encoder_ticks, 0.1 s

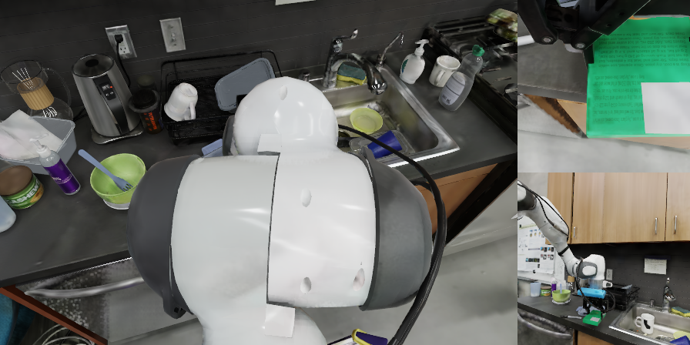R joints -1 6 -26 -137 5 143 -36, 447 -230 180, 0 0 -100, 9 -100 0, 77. Camera 0 19 927, 57 -21 -79, -34 -94 1
2037,2120,1752,495,2108,3671,1636,77

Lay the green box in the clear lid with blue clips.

2041,2121,1750,493,2108,3672,1637,36
